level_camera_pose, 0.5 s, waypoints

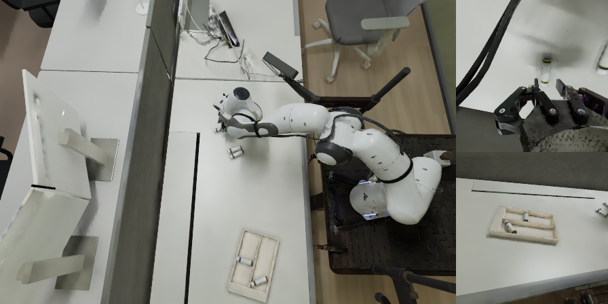R -38 1266 550, -27 96 -1, 22 5 -97, 44. Camera 1325, 0 95 30, 100 0 0
R490816388473596499522505403044

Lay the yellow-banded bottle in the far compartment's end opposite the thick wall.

R490827388472596498524505403044
